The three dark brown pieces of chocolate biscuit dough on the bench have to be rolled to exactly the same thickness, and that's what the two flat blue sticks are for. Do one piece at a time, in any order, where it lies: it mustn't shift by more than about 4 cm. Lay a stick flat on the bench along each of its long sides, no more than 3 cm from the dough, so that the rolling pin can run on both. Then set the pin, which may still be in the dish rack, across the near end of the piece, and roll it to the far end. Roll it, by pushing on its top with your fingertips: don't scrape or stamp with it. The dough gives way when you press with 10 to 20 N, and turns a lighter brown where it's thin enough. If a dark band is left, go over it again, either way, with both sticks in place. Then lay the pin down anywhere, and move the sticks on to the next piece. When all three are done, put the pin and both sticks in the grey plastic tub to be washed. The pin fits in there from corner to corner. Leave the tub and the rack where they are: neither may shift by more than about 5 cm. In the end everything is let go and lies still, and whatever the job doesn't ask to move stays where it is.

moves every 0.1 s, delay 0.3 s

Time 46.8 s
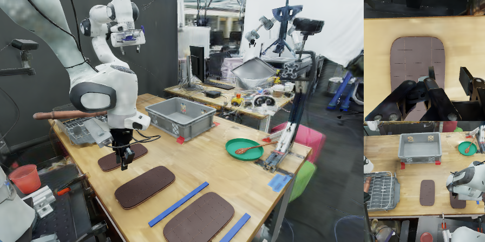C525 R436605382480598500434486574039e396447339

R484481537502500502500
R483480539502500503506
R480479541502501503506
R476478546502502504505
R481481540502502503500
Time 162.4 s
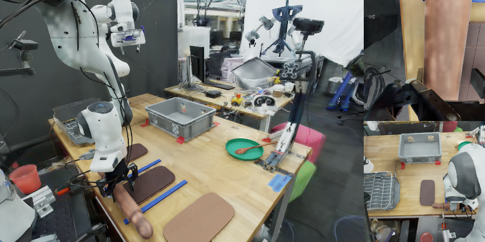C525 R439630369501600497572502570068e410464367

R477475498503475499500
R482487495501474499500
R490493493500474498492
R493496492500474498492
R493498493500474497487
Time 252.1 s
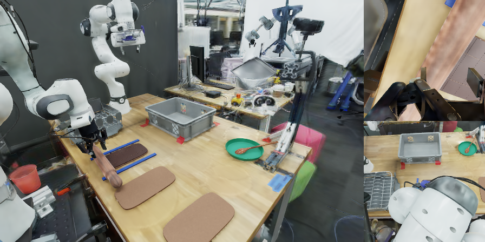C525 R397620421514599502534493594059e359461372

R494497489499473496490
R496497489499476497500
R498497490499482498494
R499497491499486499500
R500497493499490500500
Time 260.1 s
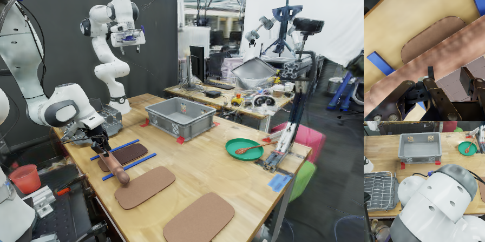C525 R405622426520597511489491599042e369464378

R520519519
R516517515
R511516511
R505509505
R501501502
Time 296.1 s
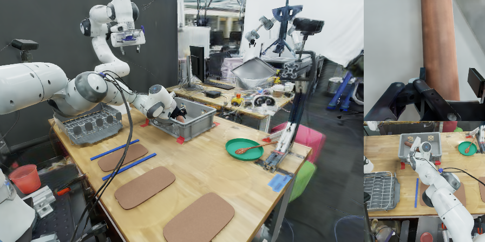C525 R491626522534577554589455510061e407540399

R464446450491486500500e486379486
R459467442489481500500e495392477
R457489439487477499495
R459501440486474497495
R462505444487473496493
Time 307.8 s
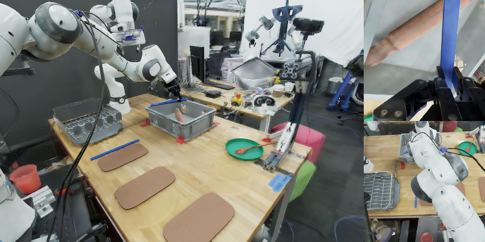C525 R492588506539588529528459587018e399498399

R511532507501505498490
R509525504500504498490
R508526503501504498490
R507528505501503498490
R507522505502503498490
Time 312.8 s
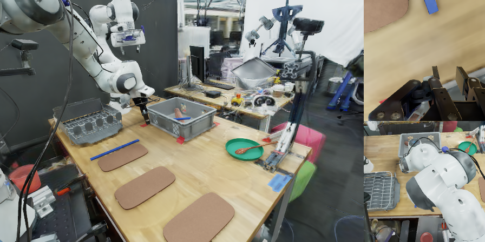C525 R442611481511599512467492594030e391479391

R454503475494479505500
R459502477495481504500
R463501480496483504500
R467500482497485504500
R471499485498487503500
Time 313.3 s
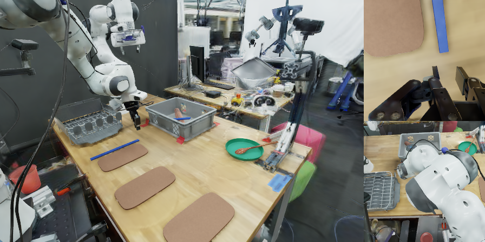C525 R428616473504600503447500585030e389476389

R476499488499489503500
R480499491499491502500
R483500493500492502500
R484502494500492502500
R485504495500492502500
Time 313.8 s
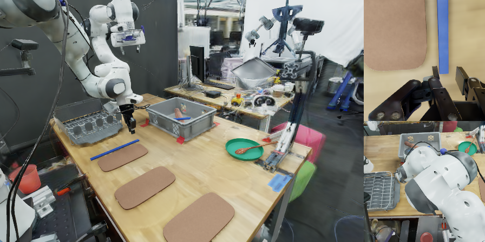C525 R422620469502600499440502580030e388476389

R485505496501492502500
R487504497501493502500
R488503498501494501500
R489502499501494501500
R489501500502494501500
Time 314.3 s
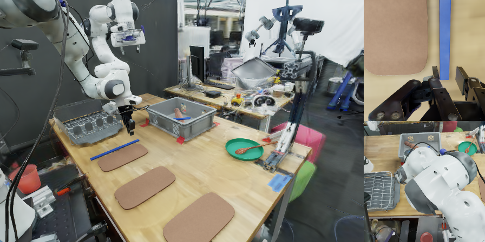C525 R421621467501600498439502579030e388476389

R489500500502494501500
R489500500502494501500
R491499500502495501500
R494499500501497501500
R497497499
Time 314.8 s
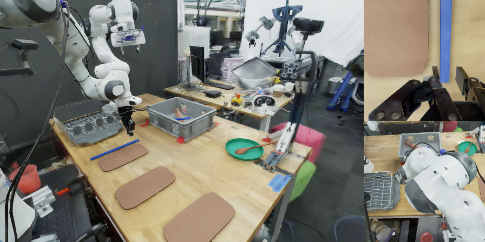C525 R420622467501600498437502578030e389476389

R499496499
R500496499
R500496499
R499497499
R499498499
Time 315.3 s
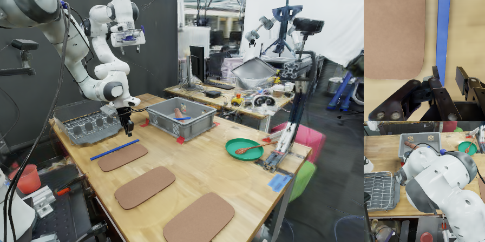C525 R418622468500600499435501576030e389476389

hold
hold
hold
hold
R502514502
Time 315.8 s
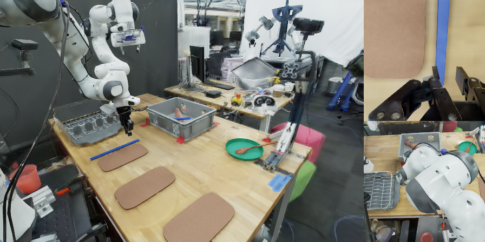C525 R418621467500600499435500576030e389476389

R503527504500500499500
R504540504
R504550506
R504545507
R504536510
R504524513
R504515513
R504510513
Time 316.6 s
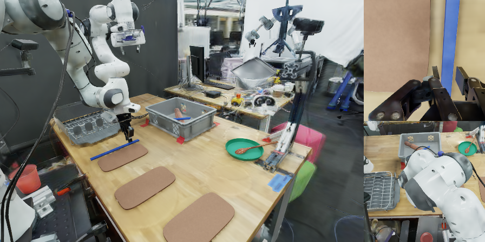C525 R418633465501600498435502576030e390481392

R504509511
R504510510
R503510510
R503510510
R502510509
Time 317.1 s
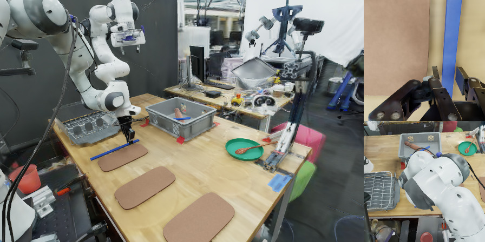C525 R418634466501600499434502576030e390484394

R502508506
R501505504
R500501502501500501470
R499501499501500501470
R499501498500500501472
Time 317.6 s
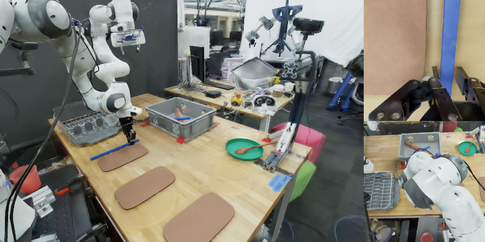C525 R419636468501600499434501575030e391486395

R499501497500501501482
R499502496500501501482
R499501496500501501482
R499502496
R499502496
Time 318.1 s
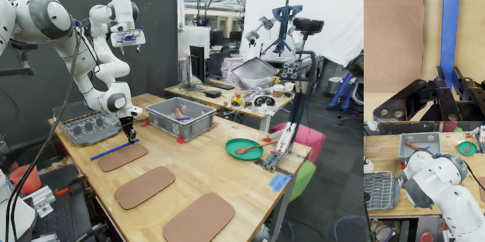C525 R419636469501600500434500575018e391486395

R499502496
R499502496
R499502496
R499502496
R499498496
R499495496
R499488496
R499481496
R499466496
R498452496
R498444494
R497443490
R497456485
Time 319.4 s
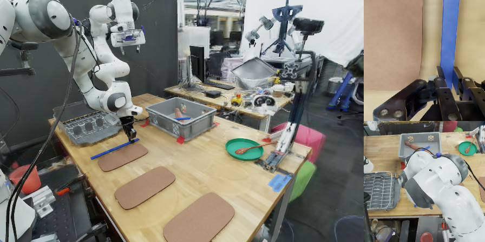C525 R419634470501600501435500576018e391485395

R497470483
R497482482497500499490
R497488483497500499490
R498490485497500499490
R498489486497499498490
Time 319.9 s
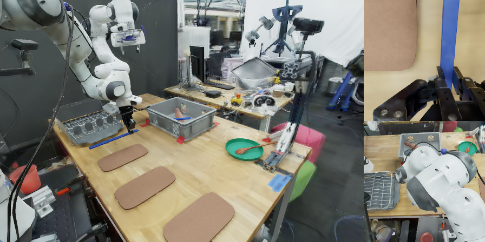C525 R419621472499600502435498576018e391477390

R498488488
R498489492
R499492495
R500497497
hold
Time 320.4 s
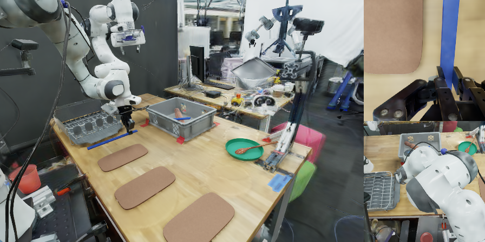C525 R419620469500600500434500575018e389476389

R502503501
R501504502
R501503503
R501503503
R501503503
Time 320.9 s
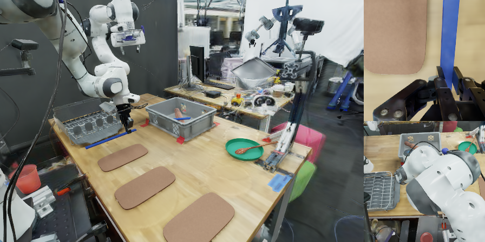C525 R418618467501600499434501575018e389474387

R501503503
R501503504
R501503504
R511494508502505500490
R520484512503509499490
R536469518505515497490
R546458521506519496490
R552450523507522496490
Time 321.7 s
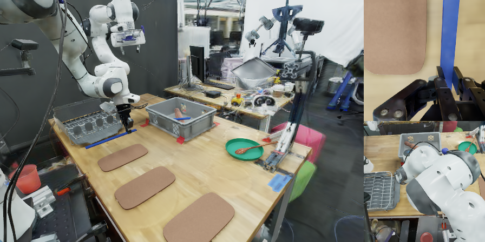C525 R420617468501600500437501578018e389473387

R553446523507524497490
R547452520506522497490
R541460518505521498490
R535468517505519498490
R534474517505518498490
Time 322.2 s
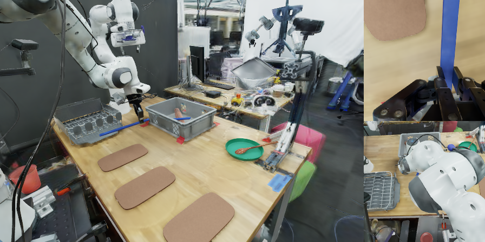C525 R441603477510599507460497592018e391472386

R535478518505518498490
R535482518504517498490
R538485521504518498490
R539488523505518498490
R537490523505517498490
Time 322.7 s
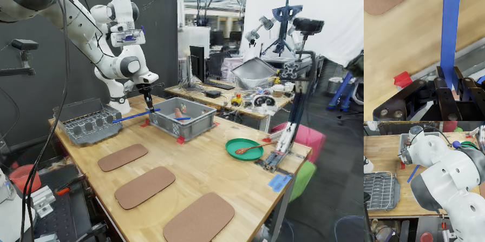C525 R454593481516598511480492598018e392472385

R538493524505518498490
R540494524505519498490
R537495524505517499490
R539496525506517499490
R541498526506518498490
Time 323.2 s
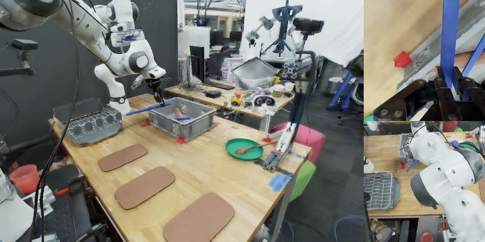C525 R470587488524596512504486599018e394478389

R539499524506517499490
R541501525506518498490
R542503526506518498490
R539503524506517498490
R534517523506514499490
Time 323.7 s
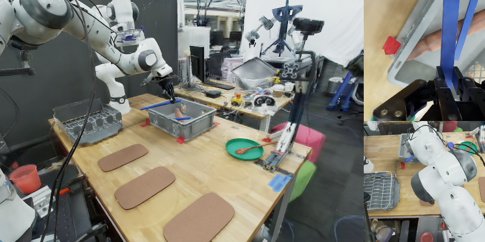C525 R483585493531594512523480595018e397486394

R529530521505512500490
R522533518504509500490
R515540514503506500490
R508544512502503501490
R503539510
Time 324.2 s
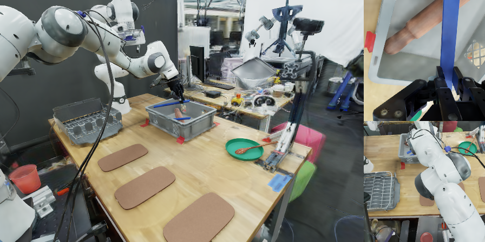C525 R497590499537592510542474587018e404501398

R502540509503500502490
R502542508503500502490
R503536508504500501490
R503534508504500501490
R502532509504500502490
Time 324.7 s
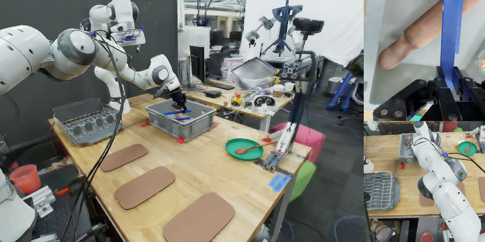C525 R498605500538592508544474586018e407513400

R502525509504500502490
R502519509504500503490
R502511509504500503490
R502505508504500503490
R501502507504500503514
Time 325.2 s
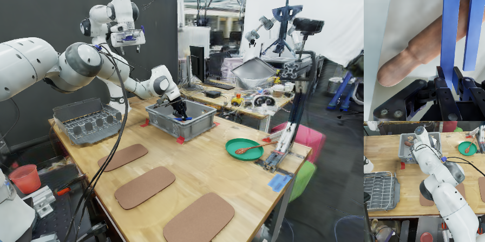C525 R498618499539592508543474587018e408522400

R500502506504500503512
R499502505504500503512
R499502505504500503500
R500502504503500502500
R501502503
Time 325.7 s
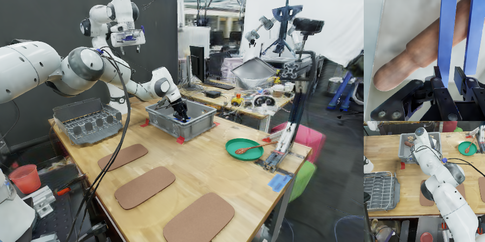C525 R499618500538592509543473586030e410525400

R501501502
hold
hold
hold
hold
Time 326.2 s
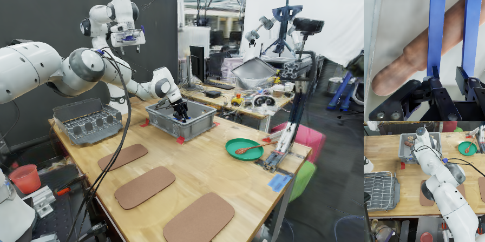C525 R499619501537592511545472585030e410526400

R497487499
R495474498
R491451495
R486432490
R479422476497501502522
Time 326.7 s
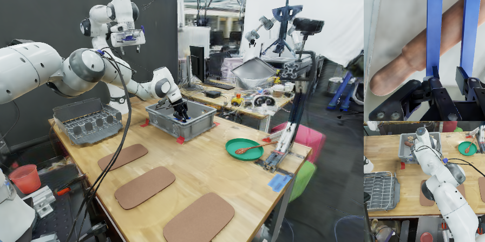C525 R499618502537592512543471585030e410524400

R472420462496502502522
R473444459496502503540
R469453449496502503532
R467458443496502502522
R470464444496502501522
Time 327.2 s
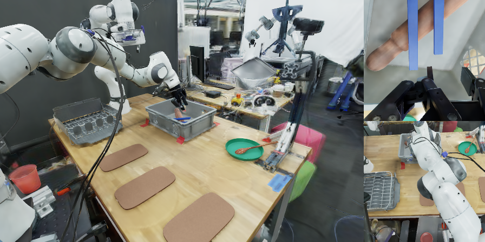C525 R497596504538591515541468585049e405509400

R470467448496502501511
R475478458496501501511
R482487467497501501500e487464482
R489495474497500500500e493475486
R493498479497501500500
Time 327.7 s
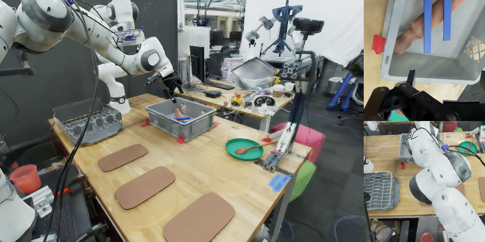C525 R490581493537592514543470585087e395488396

R492499483
R492498486
R492498487
R493500488
R495502490
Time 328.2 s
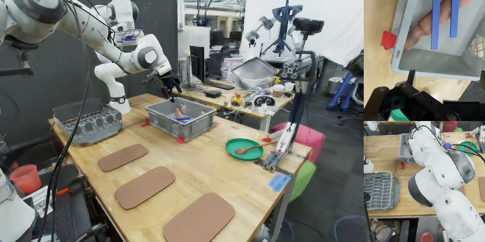C525 R488579489537592513543471586087e393483393

R497503493
R500503497
R501503500
R503501502
R503500502
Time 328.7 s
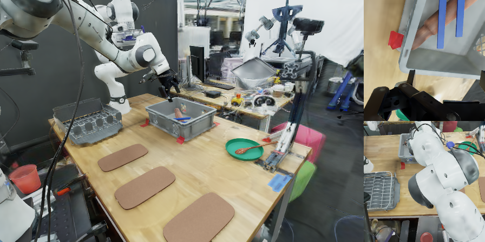C525 R486579485536593511544472585087e392479391

R503500502
R503500502
R503500502
R503500502
R503500502
R503500502
R503500502
R503500502
R503501502
R502501502
R502502501
R501502501
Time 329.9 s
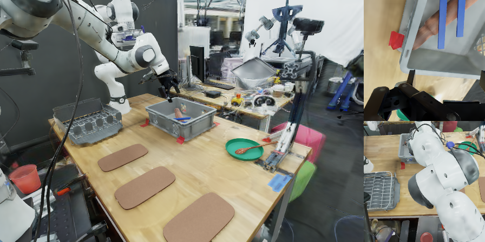C525 R486578485536593511544472585087e392479391

hold
hold
hold
hold
hold
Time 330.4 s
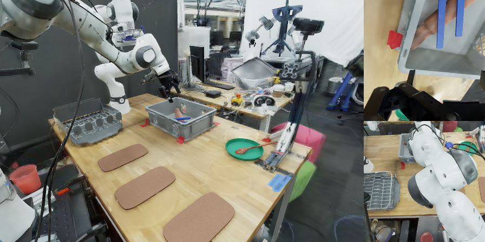C525 R487579486537592511544472585087e392480392

done
